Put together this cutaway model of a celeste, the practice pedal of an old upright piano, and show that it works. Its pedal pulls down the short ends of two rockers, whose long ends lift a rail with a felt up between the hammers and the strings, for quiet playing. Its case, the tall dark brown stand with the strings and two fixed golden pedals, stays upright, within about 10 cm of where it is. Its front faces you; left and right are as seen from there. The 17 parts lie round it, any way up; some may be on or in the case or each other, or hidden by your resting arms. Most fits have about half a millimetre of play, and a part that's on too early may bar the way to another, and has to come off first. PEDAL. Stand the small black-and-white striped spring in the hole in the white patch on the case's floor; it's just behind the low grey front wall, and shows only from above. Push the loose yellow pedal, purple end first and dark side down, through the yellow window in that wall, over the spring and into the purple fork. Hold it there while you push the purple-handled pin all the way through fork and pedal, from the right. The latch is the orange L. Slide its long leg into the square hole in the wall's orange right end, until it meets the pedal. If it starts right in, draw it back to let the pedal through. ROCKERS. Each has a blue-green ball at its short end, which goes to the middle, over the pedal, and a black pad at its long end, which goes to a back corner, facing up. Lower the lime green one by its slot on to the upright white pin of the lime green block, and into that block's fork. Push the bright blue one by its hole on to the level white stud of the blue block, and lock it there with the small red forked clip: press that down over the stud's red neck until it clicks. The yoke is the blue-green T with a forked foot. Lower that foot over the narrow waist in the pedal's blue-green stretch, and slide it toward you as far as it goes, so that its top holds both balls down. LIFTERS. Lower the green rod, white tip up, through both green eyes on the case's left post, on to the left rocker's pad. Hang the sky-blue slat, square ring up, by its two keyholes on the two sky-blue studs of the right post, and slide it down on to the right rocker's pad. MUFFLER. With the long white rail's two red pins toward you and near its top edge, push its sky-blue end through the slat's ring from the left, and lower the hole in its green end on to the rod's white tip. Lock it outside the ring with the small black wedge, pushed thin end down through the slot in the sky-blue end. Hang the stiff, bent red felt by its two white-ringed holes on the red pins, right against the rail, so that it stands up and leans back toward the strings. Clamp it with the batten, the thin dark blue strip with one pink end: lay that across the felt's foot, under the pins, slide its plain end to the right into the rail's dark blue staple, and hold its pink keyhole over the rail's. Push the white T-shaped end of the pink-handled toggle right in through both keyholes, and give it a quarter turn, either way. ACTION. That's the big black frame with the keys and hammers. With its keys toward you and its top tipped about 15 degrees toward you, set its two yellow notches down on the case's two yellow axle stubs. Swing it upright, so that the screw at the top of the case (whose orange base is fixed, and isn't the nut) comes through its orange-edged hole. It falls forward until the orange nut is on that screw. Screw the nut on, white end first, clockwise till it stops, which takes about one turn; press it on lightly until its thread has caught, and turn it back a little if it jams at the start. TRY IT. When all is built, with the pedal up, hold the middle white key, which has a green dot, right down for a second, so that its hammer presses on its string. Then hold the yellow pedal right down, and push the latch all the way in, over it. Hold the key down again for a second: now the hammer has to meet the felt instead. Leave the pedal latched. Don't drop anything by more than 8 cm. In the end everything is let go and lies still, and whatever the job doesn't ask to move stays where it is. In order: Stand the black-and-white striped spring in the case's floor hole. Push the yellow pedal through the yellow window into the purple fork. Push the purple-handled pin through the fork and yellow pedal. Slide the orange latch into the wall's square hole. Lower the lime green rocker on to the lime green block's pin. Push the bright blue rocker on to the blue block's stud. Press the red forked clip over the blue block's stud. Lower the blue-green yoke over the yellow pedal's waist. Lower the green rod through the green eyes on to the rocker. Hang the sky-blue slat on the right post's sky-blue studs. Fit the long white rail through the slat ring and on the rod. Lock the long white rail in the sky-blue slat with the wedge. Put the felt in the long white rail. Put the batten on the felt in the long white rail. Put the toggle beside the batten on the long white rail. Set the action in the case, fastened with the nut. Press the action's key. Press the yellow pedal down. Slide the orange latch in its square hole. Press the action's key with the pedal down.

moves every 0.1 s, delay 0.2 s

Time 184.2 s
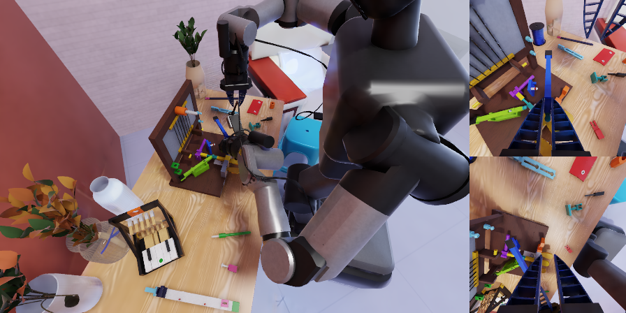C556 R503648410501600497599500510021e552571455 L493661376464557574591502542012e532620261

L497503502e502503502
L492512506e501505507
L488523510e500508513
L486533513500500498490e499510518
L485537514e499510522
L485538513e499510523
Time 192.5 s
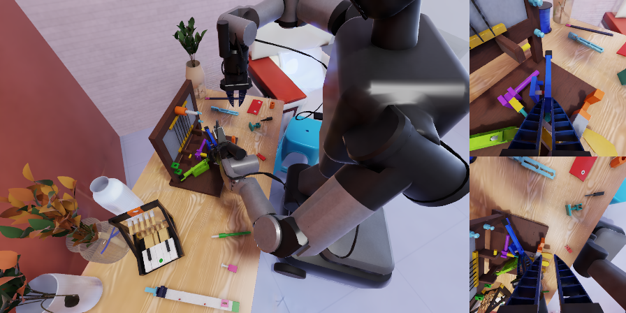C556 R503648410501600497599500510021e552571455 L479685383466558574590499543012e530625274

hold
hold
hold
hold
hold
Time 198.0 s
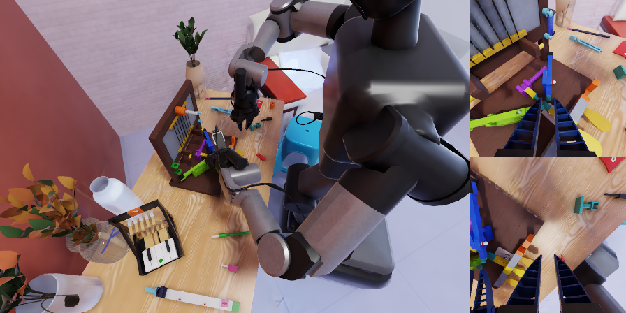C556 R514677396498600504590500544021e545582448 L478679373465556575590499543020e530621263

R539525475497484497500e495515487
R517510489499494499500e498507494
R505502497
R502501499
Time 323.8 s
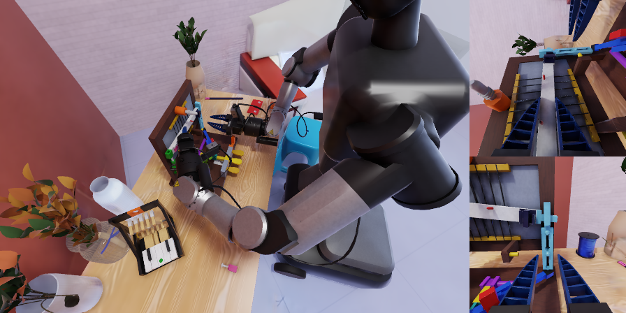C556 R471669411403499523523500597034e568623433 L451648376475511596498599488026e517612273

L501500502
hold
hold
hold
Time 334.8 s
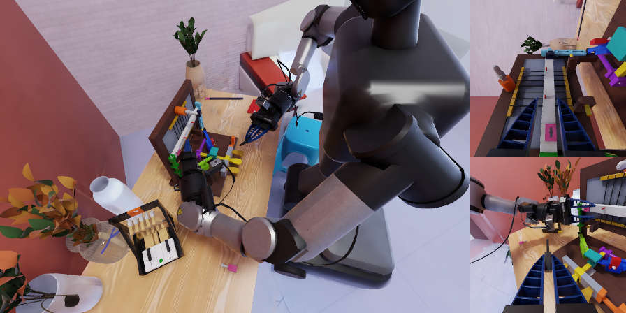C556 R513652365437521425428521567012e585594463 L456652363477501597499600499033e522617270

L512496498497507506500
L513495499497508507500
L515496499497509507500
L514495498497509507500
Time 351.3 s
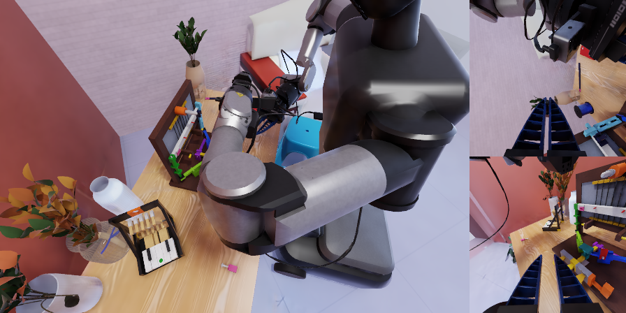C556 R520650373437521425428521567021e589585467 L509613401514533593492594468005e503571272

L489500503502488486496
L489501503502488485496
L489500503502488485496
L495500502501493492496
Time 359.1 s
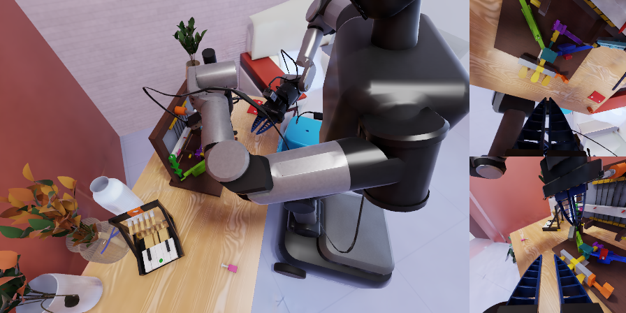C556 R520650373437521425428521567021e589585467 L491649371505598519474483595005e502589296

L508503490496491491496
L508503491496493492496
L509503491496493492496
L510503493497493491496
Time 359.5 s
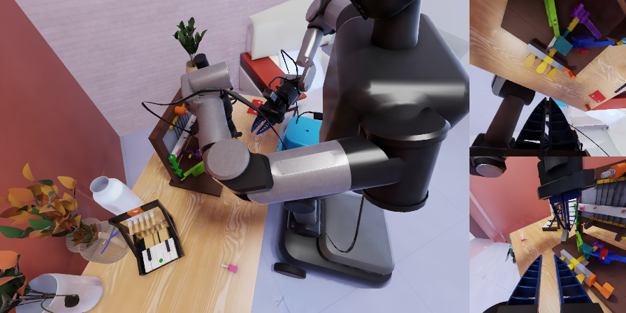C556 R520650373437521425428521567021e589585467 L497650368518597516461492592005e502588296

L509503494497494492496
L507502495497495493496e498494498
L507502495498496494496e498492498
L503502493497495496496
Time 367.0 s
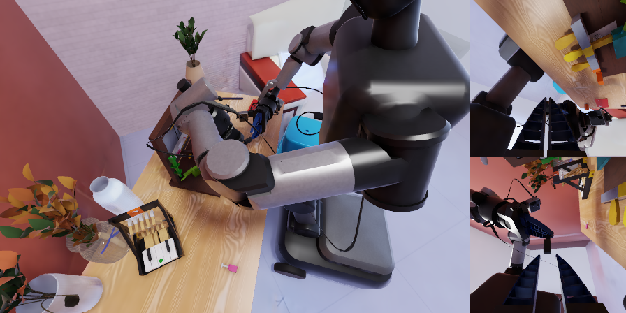C556 R518652372462483409508597478028e574610452 L508653360548587513439522576005e501587292

R497497494
R497498495
R497498495
R498498494
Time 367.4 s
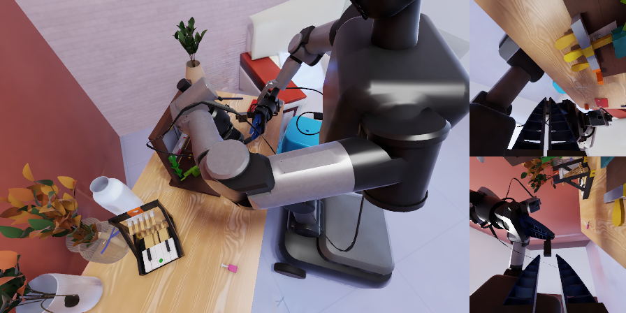C556 R517652370462483409509597478028e574610452 L508653360548587513439522576005e501587292

R497498494
R497498495
R497498496
R498498495
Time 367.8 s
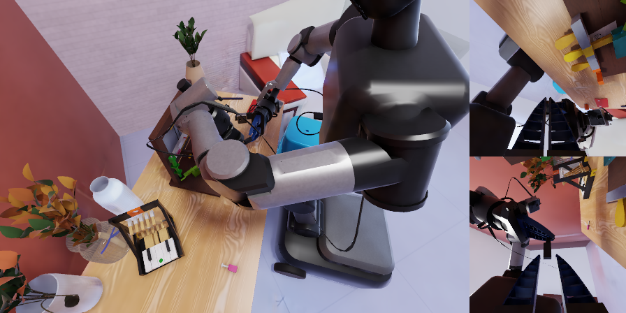C556 R516651368462483409509597478028e574610451 L508653360548587513439522576005e501587292

R498498495
R497498495
R497498495
R498498495e503502500
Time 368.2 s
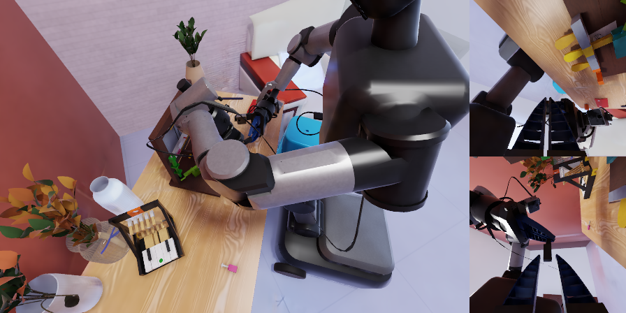C556 R516651367462483409509597478028e573610451 L508653360548587513439522576005e501587292

R498498497e504502500
R499500499
hold
hold
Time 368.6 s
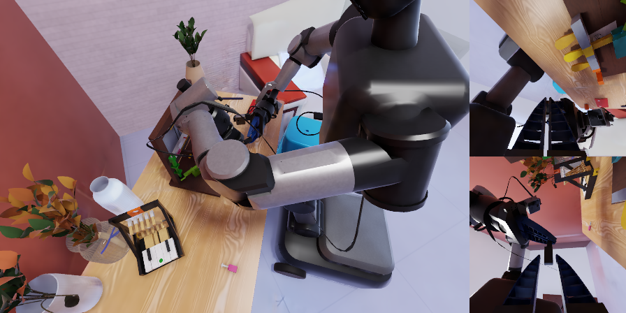C556 R515650366462483409508597478028e574611451 L508653360548587513439522576005e501587292

hold
R501501499501499499500
R502501499
hold
hold
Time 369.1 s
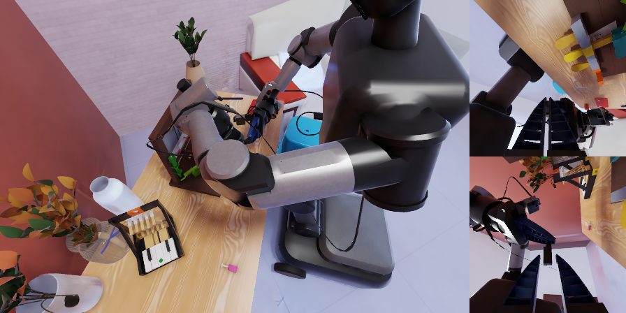C556 R515651366462483409509597479028e574611451 L508653360548587513439522576005e501587292

hold
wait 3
R500500500501500500472
R500500500500500500472
R500500500500500500485
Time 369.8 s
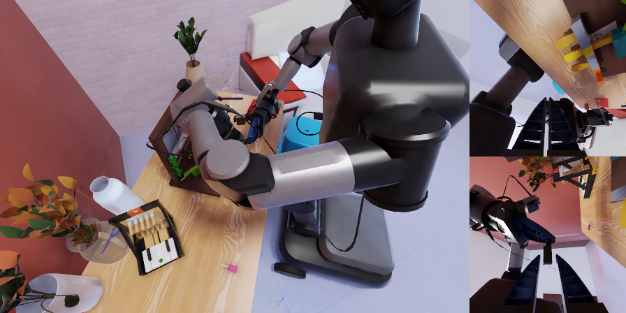C556 R515651365463484409509597479022e574610451 L508653360548587513439522576005e501587292

R500500500500500500485
R500500500500500499485
hold
hold
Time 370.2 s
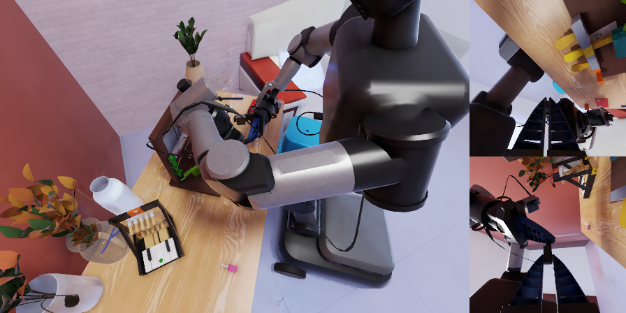C556 R515651365463484409509597479015e574610451 L508653360548587513439522576004e501587292

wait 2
L500500500500500500514
L500500500500500500509
L500500500500500500506
hold
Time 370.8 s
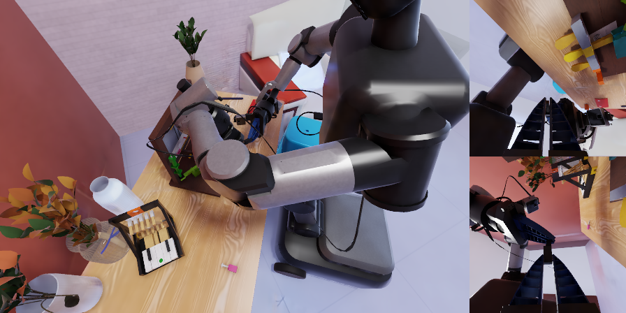C556 R515651365463484409510597479015e574610451 L508653360548587513439522576010e501587293

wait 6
L493490499e498493501
L483471496e496481502
L480465496e496477502
L488479499e498486501
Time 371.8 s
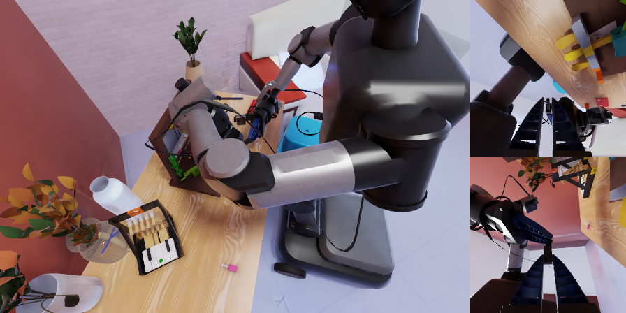C556 R515651365463484409510597479015e574610451 L508652359548587513439523576014e501586293

L496494500
hold
hold
hold
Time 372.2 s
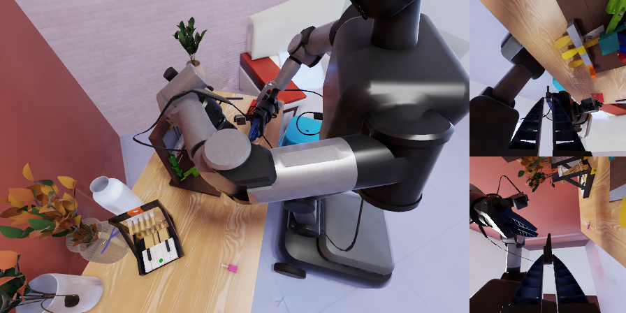C556 R515651365463484409510597479015e574610451 L503644358548587513439522576014e500580293

L502499500502500500500e500502496
L507499498507502499500e502509485
L513498495513504498500e505517471
L516495490517504498500e509523459
L516492486519503501500e515525451
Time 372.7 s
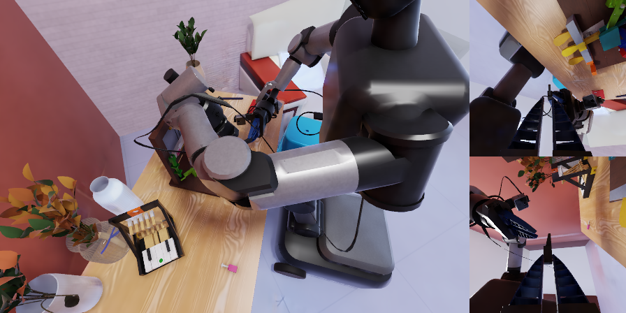C556 R515651365463484409510597479015e574610451 L505643358549585518441517579014e501583288

L513490482520503504500e520524448
L512490479518502506500e524519450
L510491478514501508500e524514456
L508493481510501508500e521509466
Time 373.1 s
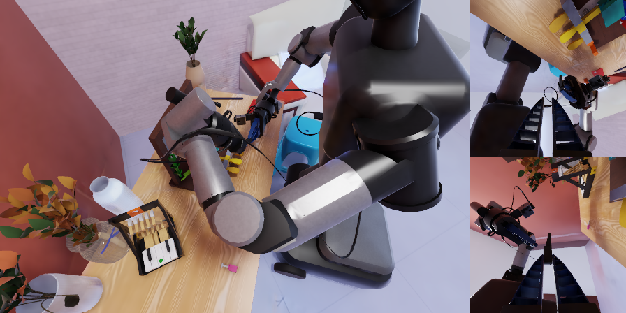C556 R515651365463484409510597479015e574610451 L511640351548580537446494584014e507591270

L504496489505501505500e513504480
L502498496e505501493
hold
hold
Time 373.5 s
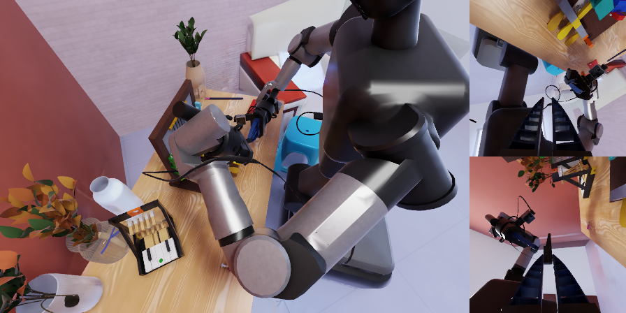C556 R515651365463484409510597479015e574610451 L513637345542579545448479583014e514594258

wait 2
L499502500501499501500e502502498
L496506501503499502500e505506496
L493512503506500504500e508510495
L490517504508500506500e512515493
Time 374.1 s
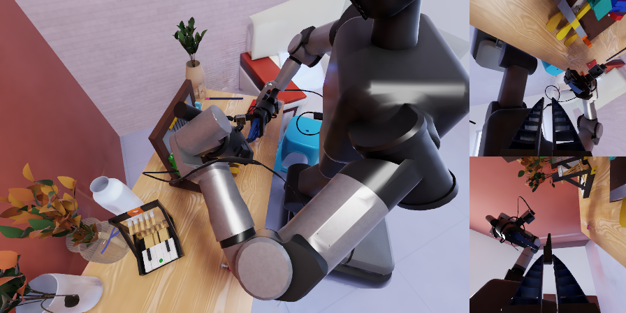C556 R515651365463484409510597479015e574610451 L513637345541579546448478583014e514595258

L488523503509499508500e517520491
L486527501510498510500e522523489
L483531498510498512500e528525487
L481535493509497515500e533525486
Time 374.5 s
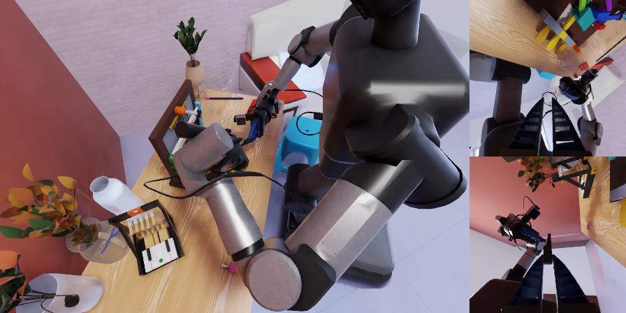C556 R515651365463484409510597479015e574610451 L507645346531577556451462579014e521601254

L480538486508496517500e539524484
L481541477505497520500e544522484
L481543468502497521500e548519484
L484543460499497522500e552515485
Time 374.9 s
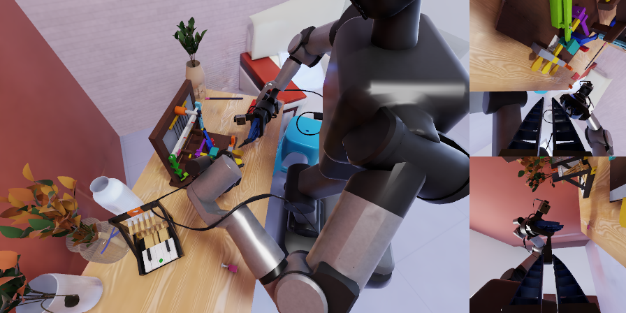C556 R515651365463484409510597479015e574610451 L498660342510575566462442572014e534610248

L487542450494497523500e555510486
L493540442490498523500e556505487
L499537436487500523500e557499488
L506533430484501521500e556494490
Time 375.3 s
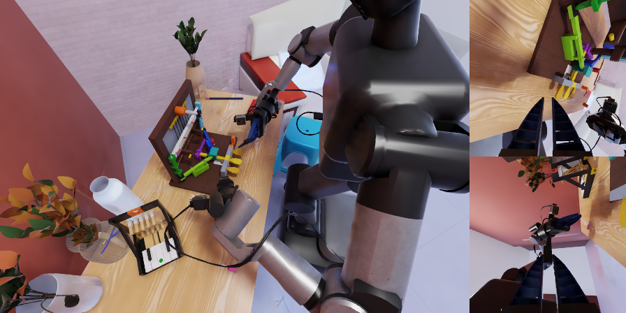C556 R515651365463484409510597479015e574610451 L491675327485576563480435573014e552616242

L511528428481503519500e554490493
L516522428479505517500e550486495
L520516431479506515500e546483497
L522511436479506512500e542482499
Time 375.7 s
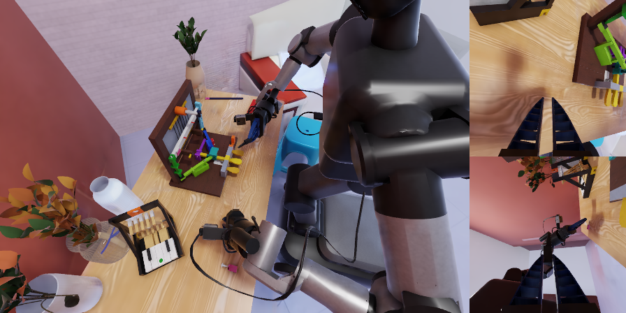C556 R515651365463484409510597479015e574610451 L492690295458580543506455589014e576613238

L523506443480506509500e536482500
L522502453482507507500e530483501
L519500462485506506500e524485501
L514500473490504504500e517488501
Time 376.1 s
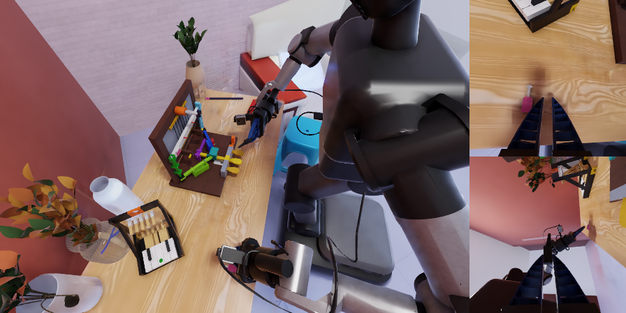C556 R515651365463484409510597479015e574610451 L499693272448582526520482596014e591607237

L509500484494502502500e510493501
L504500493e504498501
hold
hold
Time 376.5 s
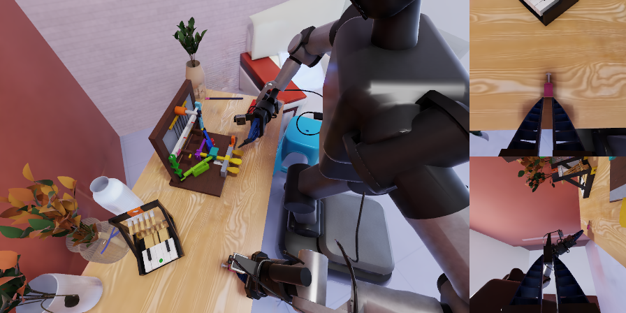C556 R515651365463484409510597479015e574610451 L504693260445582516527500596014e598602237

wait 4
R501498499501499502490e498499500
R503494496502496506490e494496501
R507489491505491511490e490492502
R512484489507487516490e486488503
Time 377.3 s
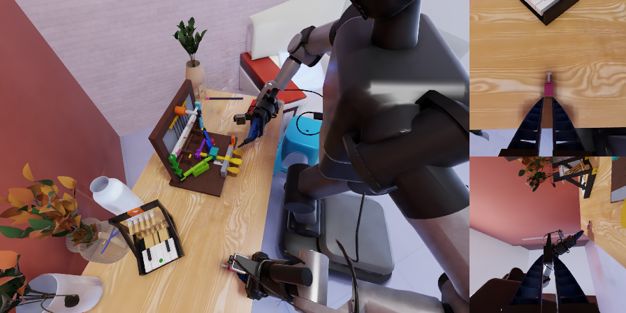C556 R515650365464484408508598480015e573609451 L504693260445582516527500596014e598602238

R513480489508484521490e482483504
R517481490510481525490e478479504
R519483493512479529490e477474505
R522487498513476532490e477470505
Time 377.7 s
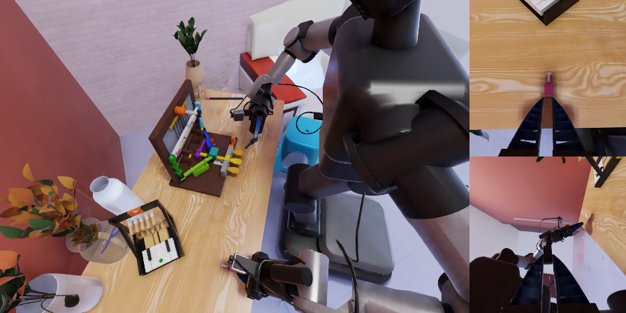C556 R521644361487489402486599491015e567604453 L504693260445582516527500596014e598602238

R520492504514475534490e478468504
R516497511515475535490e479465503
R510500518516474536490e481462502
R504504525517474535490e484462501
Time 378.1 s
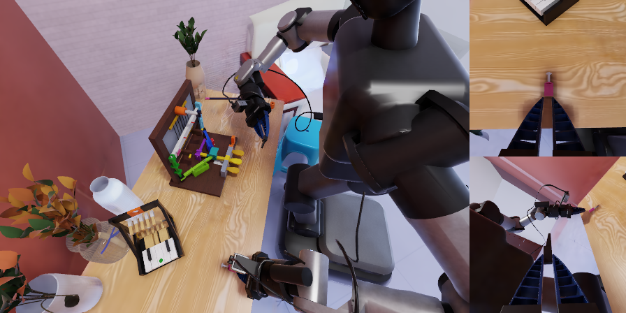C556 R530641361522511403444583497015e558592454 L504693260445582516527500596014e598602238

R495505530517474535490e487462500
R487503534517475534490e490463499
R480500535516477531490e493465499
R475497535516479529490e496467499
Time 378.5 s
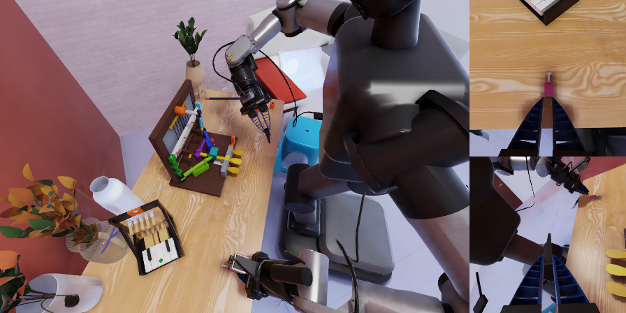C556 R531644372540550423413547485015e552577455 L504693260445582516527500596014e598602238

R473495533515482526490e498470499
R474492529513485522490e500474499
R477491524511488517490e500480498
R482492518508491512490e500486498
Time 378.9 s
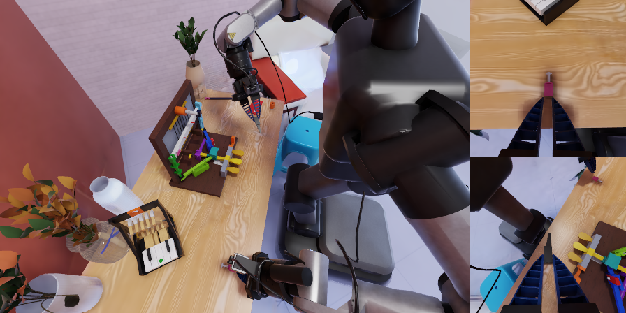C556 R521643387532580449407515466015e551565454 L504693260445582516527500596014e598602238

R489495510505494507490e500492499
R496498504502498503490e500497500
hold
hold
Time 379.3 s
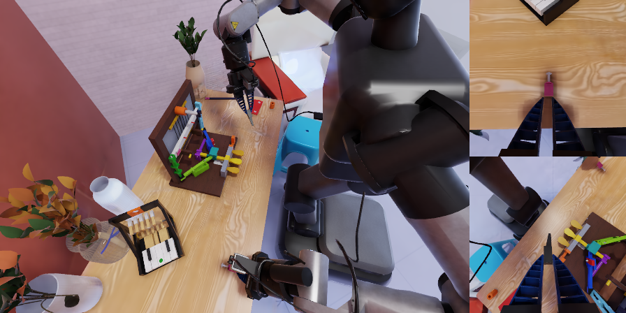C556 R515641393524589461410505457015e551559454 L504693260445582516527500596014e598602238

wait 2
R497503503501499502490e500500500
R488507510504495507490e498498498
R476512518508490513490e497496497
R465513525512486518490e495494495
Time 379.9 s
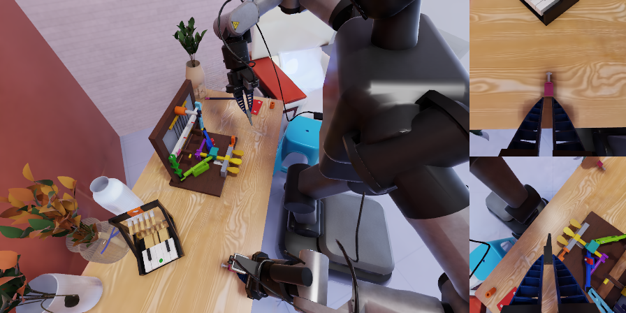C556 R514641393523589461410504456015e551559454 L504693260445582516527500596014e598602238

R455511530515483522490e494492494
R448505531517479524490e494490493
R443497530519476525490e494490492
R441489526520475524490e494490492
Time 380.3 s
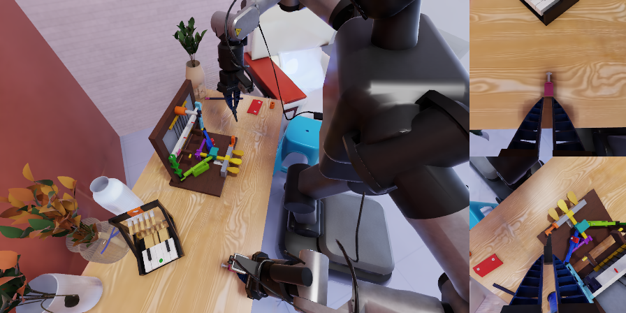C556 R496646406500599483424489436015e549556452 L504693260445582516527500596014e598602238

R444482520519475522490e495490492
R450478514518476520490e496490493
R458478509516480517490e497491494
R470482504512484512490e497493495
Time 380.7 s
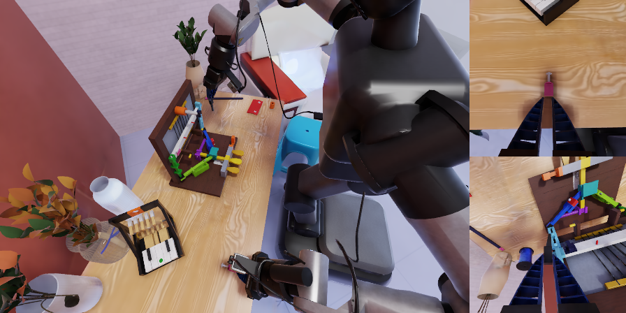C556 R472641416467594505457490410015e547553449 L504693260445582516527500596014e598602238

R483489501507490506490e498496497
R494496501503497502490e499499498
hold
hold
